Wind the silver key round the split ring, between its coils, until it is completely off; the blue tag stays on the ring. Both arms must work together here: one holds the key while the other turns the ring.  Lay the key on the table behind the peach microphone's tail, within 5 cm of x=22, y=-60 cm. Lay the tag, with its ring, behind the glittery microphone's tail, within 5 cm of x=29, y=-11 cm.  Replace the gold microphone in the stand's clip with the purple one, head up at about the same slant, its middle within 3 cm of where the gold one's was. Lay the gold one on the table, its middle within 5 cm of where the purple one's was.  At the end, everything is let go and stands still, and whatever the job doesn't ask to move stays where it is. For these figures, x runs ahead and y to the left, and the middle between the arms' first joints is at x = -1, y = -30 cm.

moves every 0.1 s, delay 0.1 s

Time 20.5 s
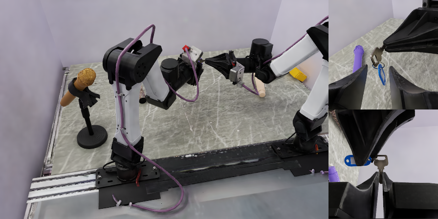C541 R539622464400504500496400504006 L533626464563489577578511438037

L504497493477508475500
L504498494488506488500
L502499495494504494500
L500499497497503498500
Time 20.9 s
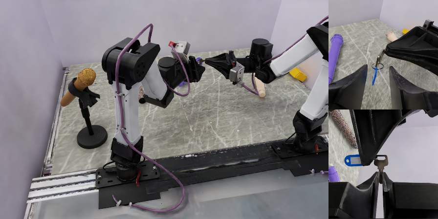C541 R539622464400504500496400504006 L534625464564489576572476435037

L499499498
L499499498
L499498499
L499497499
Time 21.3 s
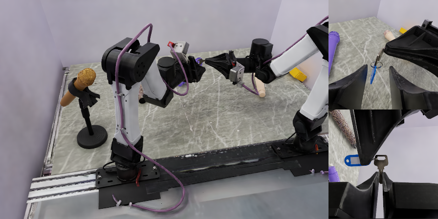C541 R539622464400504500496400504006 L534626464566490575570472435037

L499497500
hold
hold
hold
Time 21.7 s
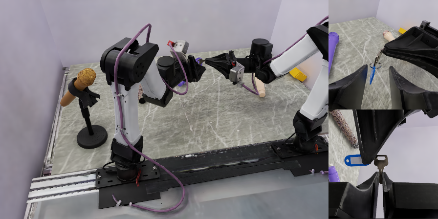C541 R539622464400504500496400504006 L534625463566490574570473434037

hold
hold
L498500501
L497500502
L497500502
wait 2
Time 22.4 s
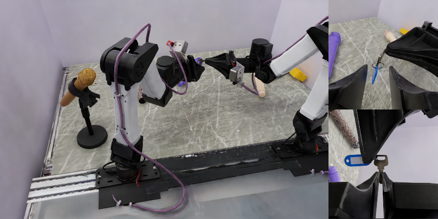C541 R539622464400504500496400504006 L533625464565490575571473435037

hold
hold
L500500500500500500494
L500500500500500500494
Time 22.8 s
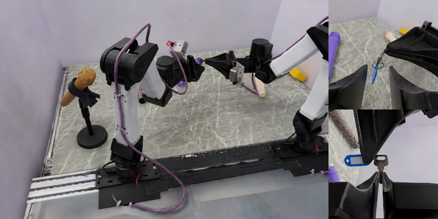C541 R539622464400504500496400504006 L533625464566490575570473434037

L500500500500500500488
L500500500500500500488
L500500500500500500488
L500500500500500500488
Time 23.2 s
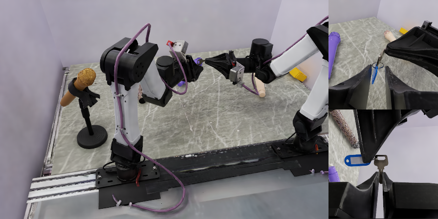C541 R539622464400504500496400504006 L533625464566490575570473434022

L500500500500500500489
L500500500500500500490
L500500500500500500494
L500500500500500500494
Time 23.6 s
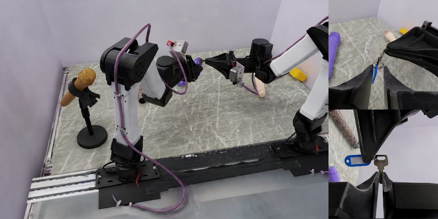C541 R539622464400504500496400504006 L533625464566490575570473434019

L500500500500500500494
L500500500500500500504
L500500500499507502500
L500500500498514505500
L500501499496520507500
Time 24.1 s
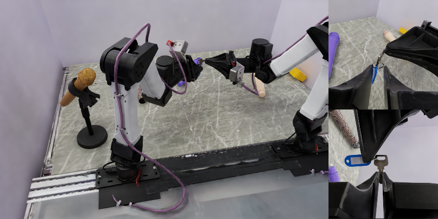C541 R539622464400504500496400504006 L533625464568490573569473433019

L502503496495524508500
L503505493494526509500
L503505492494527509500
L503506492512519517500
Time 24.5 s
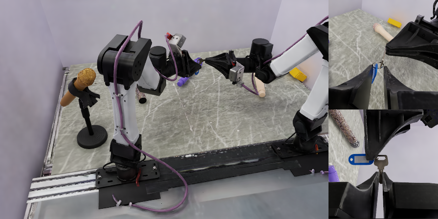C541 R540622464400503501497400503006 L532624465582497557555475420019

L503508493530511525500
R499502499 L502510494547505530500
R499502499 L501508495555502533500
L500508495560501534500
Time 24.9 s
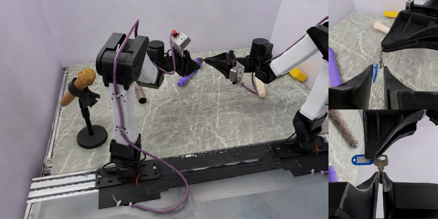C541 R539621464400503501497400503006 L532623464588500547547509412019

L500509496562499534500
L500509497545499525500
L500507498528498516500
L499505498514498508500
